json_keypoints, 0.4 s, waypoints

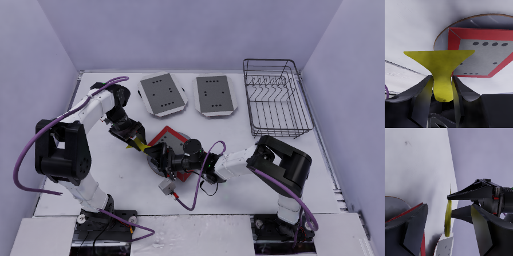R 196 164 117, -5 97 -22, 14 22 96, 60. L 251 213 106, -15 -20 -97, 83 -56 -2, 26. Camera -129 14 855, 52 1 -85, 3 -100 1
{"right": {"points": [201.8, 47.4, 143.5, 190.6, 155.4, 78.7, 202.1, 173.3, 155.6]}, "left": {"points": [269.1, 236.9, 222.0, 270.1, 200.4, 105.4, 231.7, 226.2, 106.1]}}

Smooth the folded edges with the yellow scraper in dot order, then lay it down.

{"right": {"points": [201.9, 47.5, 143.7, 190.6, 155.5, 79.0, 202.1, 173.4, 155.8]}, "left": {"points": [251.0, 228.3, 228.9, 242.1, 196.9, 113.0, 225.3, 207.9, 113.1]}}
